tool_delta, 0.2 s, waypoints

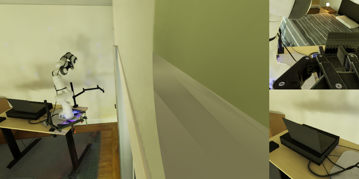R -1102 649 2083, -39 36 -85, -92 -14 36, 28. Camera 1154, 0 41 91, 100 0 0

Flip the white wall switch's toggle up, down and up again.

R506431438467497491501
